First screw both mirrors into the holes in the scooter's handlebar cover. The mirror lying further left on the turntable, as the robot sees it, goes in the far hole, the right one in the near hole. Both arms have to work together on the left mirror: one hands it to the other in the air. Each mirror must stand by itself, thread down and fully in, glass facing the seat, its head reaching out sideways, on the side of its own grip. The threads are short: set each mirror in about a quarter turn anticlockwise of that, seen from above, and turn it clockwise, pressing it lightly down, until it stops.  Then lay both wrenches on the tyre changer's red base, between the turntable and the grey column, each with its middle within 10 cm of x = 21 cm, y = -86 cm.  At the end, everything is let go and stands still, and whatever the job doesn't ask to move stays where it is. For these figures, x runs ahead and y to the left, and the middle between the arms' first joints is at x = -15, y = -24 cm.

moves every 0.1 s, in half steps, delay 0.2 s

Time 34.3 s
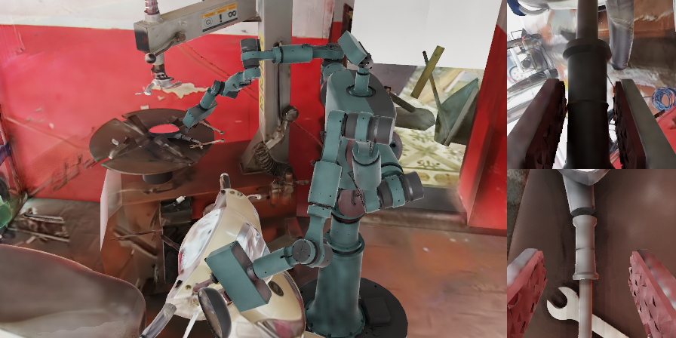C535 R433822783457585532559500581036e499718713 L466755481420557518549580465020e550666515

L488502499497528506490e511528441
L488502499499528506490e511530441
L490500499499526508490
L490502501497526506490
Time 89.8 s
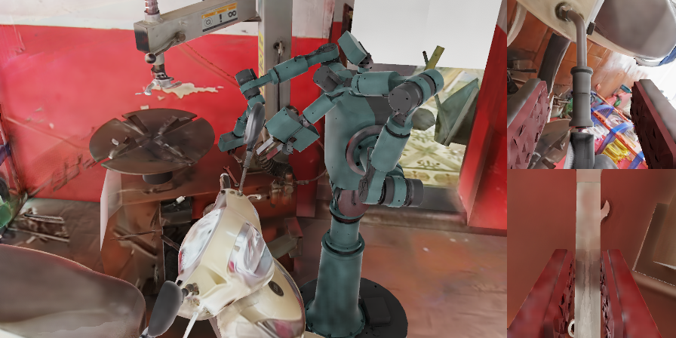C535 R476864789481588543588496547011e501746709 L506732592428570498436434461036e595651538

R474572494504514504490e499544536
R474554500505512507490e499538532
R478538502505508507490e500528524
R486520503504506504490e501518514
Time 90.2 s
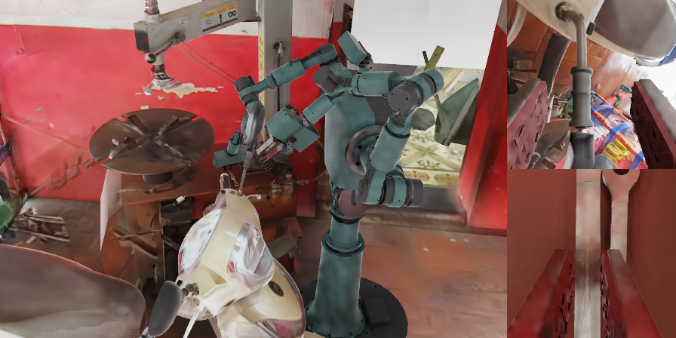C535 R470880787484586548593498536011e500755716 L506732592428570498436434461036e595651538

R496506502e499506506
hold
hold
hold
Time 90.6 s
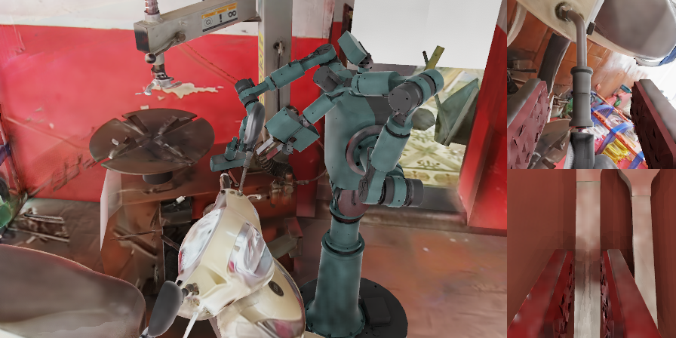C535 R469883787483585549594499534011e500758720 L506732592428570498436434461036e595651538

hold
R495508506
R491516513
R491518515
R491516515
R495510510
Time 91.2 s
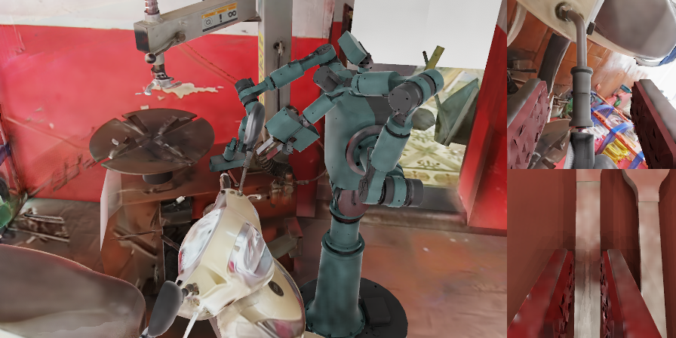C535 R467885790483585550594499533011e499759723 L506732592428570498436434461036e595651538

R500508504
R500512500
R500512502
R502508502
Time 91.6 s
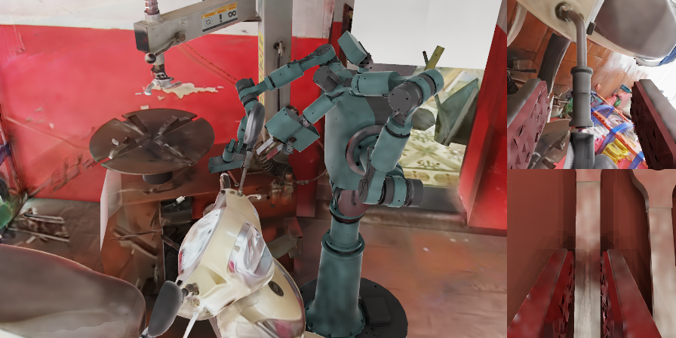C535 R466888791483585550594499533011e499761726 L506732592428570498436434461036e595651538

R502504500500498500514
R500500500500498500512
hold
hold
